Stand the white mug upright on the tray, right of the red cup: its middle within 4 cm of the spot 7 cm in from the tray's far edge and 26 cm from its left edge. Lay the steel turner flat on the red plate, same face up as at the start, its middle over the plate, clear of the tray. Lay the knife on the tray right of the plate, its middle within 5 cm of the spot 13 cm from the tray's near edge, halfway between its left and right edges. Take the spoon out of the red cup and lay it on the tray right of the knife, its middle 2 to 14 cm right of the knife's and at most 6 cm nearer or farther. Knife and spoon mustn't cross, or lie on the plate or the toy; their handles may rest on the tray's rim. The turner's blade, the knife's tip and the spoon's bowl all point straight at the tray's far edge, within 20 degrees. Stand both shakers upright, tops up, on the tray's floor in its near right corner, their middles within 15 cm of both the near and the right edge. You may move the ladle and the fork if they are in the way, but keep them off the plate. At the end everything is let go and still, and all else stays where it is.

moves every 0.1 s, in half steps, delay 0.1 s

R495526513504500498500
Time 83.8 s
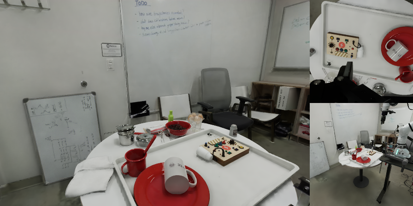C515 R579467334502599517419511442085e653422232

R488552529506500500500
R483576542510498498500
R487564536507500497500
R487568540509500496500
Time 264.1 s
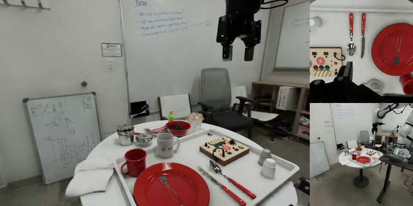C515 R560505350501600497412500453085e642404272

hold
hold
hold
hold
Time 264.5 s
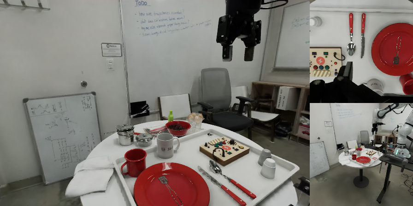C515 R560505350501600497412500453085e642404272

hold
hold
hold
hold
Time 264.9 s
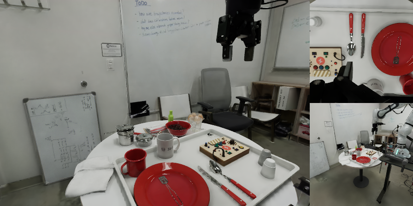C515 R560505350501600497412500453085e642404272

hold
hold
hold
hold
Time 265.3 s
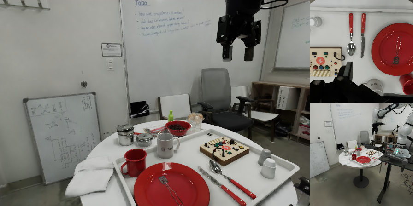C515 R560505350501600497412500453085e642404272

done
